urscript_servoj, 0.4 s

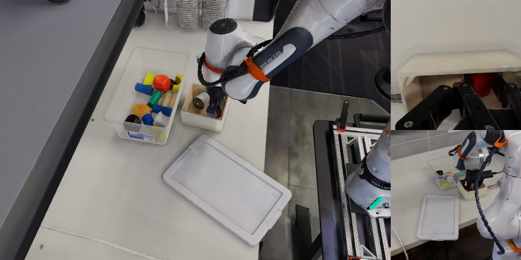R joints -25 9 6 -136 -2 146 -6, 489 -144 38, 0 0 -100, 18 98 0, 31. Camera 434 612 972, 9 -59 -80, -99 -16 0
servoj([-0.4281, 0.1657, 0.1093, -2.3716, -0.0336, 2.5450, -0.1081])
rq_move(164)

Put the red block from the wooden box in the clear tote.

servoj([-0.4304, 0.0891, 0.1119, -2.3332, -0.0165, 2.4237, -0.1241])
rq_move(254)
